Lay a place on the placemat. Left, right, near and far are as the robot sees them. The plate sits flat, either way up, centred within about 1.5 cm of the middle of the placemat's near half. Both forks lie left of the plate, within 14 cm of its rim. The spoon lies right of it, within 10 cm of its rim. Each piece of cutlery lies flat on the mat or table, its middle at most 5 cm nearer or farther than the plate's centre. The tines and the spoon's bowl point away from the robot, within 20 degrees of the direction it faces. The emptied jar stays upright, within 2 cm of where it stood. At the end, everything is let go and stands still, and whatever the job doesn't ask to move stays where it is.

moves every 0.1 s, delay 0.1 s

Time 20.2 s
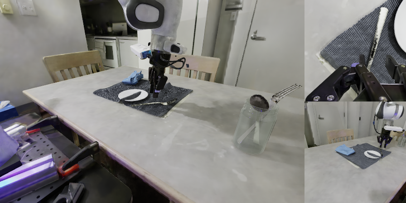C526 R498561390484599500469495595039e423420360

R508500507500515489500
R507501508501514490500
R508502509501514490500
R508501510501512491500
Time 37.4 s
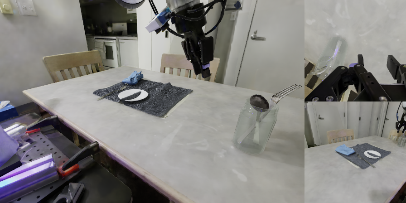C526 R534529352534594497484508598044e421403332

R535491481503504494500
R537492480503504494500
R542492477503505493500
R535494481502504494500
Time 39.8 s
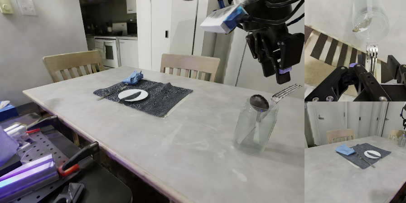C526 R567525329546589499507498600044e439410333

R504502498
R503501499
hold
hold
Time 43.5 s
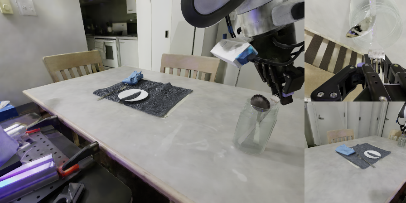C526 R575538329547588497507499600023e451421338

R493492502499500494490
R487485503499500490490
R480479504500500487490
R477471506500499487490
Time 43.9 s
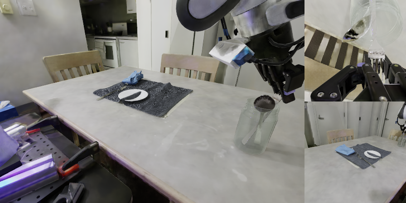C526 R576537329553585494509501600023e450420338

R474464507501498488490
R481455506501497493490
R487450505501497497490
R496445504501496499490
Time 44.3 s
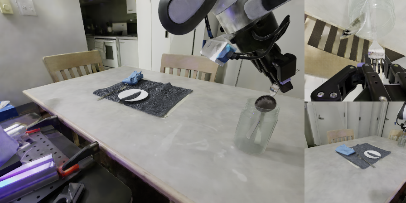C526 R573529330563577492510501599023e446417338

R500446504502497502490
R499450503503497503490
R499451503502497503490
R494454504502498503490
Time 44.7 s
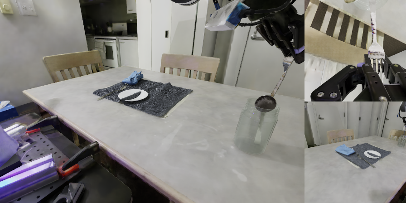C526 R575512330565576493509501600023e437412340

R490457505502498503490
R488472506502498504490
R489488505502498504490
R489500503502498504490
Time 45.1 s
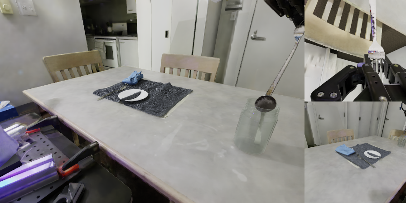C526 R575499331566575493509501600023e430409340

R491506501502498504490
R491506500502498504490
R491506500502498504490
R493504500502498503490
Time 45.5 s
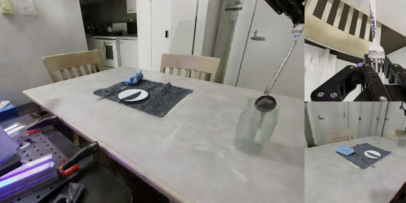C526 R575499331565576494509501600023e429409340

R495502500
R497500501
hold
hold
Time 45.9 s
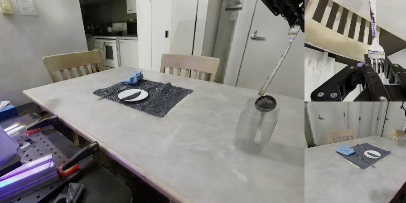C526 R573499331563578496507499600023e429407337

hold
R502501500
R502501500
R502501499
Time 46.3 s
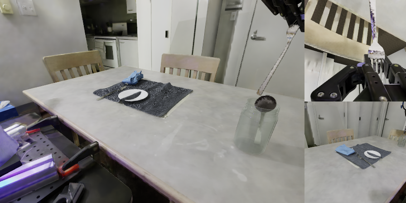C526 R573499331563578497507499600023e429407336

R502500499
R502499499
R502499499
R502499499
R491496509496499502490
R480493518493497505490
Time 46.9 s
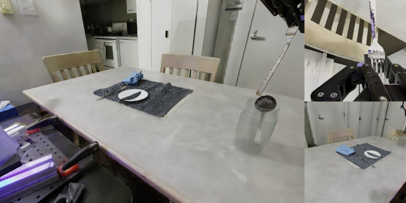C526 R572500332563578497507499600023e428407337

R471491526492496507490
R464494531492497508490
R461499531492498508490
R459502529492498508490
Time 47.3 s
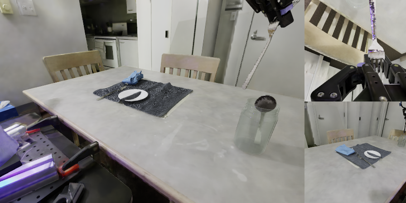C526 R566498340557582495499506600023e421406340

R469502518494500505490
R470502518493500505490
R468502518493500505490
R464503522492499507490
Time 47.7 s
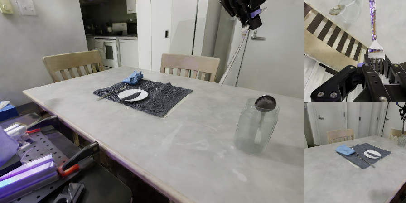C526 R556499348551586492494513599023e414407345

R471500518494500505490
R470501520494499505490
R468502520494499505490
R464503523493498506490
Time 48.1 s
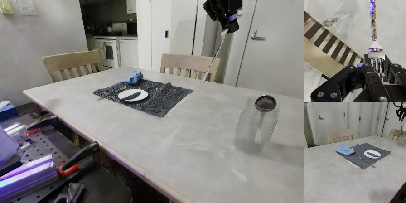C526 R548501356545588489488518598023e408408349

R471501518495500504490
R470502520495500505490
R468503520494499505490
R464504524494498507490
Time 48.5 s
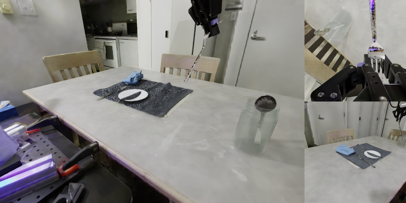C526 R539504363540591486482522596023e402409351

R472500519495499505490
R472500521495499505490
R471500523495499505490
R467502528495498507490
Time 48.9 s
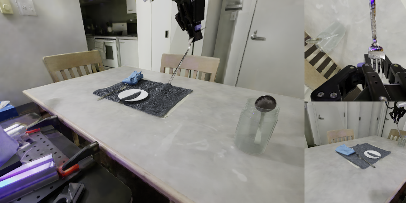C526 R530507370534593483476526593023e398410352

R474500524496499505490
R473502526496499505490
R472503527495499506490
R467505531495498507490
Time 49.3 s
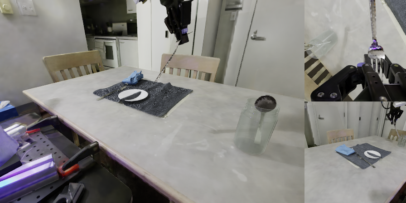C526 R521510377528594480469528591023e396411353

R475502526496499505490
R474503526496499505490
R472505527496498506490
R467507530495498507490
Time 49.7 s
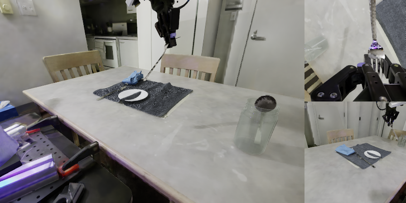C526 R513513384522595477463530588023e395412354

R474504525496499506490
R474505525496499506490
R474506525496499507490
R471508528496498508490
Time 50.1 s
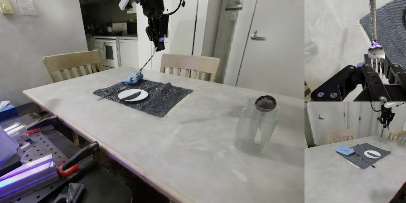C526 R504517392516595474456530585023e394413355

R478505524497499506490
R476506526497499506490
R474508527496499507490
R469511530496498509490
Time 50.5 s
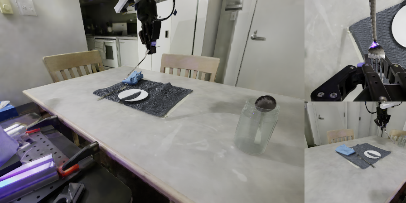C526 R496521399510595471449530581023e395414357

R476508525497499507490
R475510526497499507490
R473512527497499508490
R468516531497498509490
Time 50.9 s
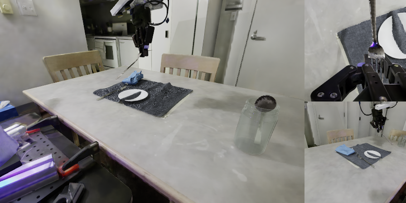C526 R488524405504595468443529577023e397416359

R476513526498499507490
R476515527497498508490
R474516527497498509490
R470519531497497511490
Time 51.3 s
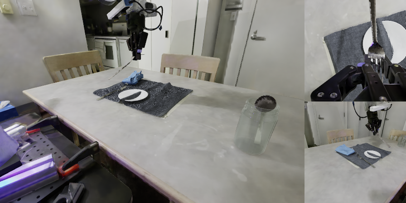C526 R480529412498594466438526574023e398419362

R477515525497498508490
R476517526497497508490
R474520527497497509490
R469523531497496511490
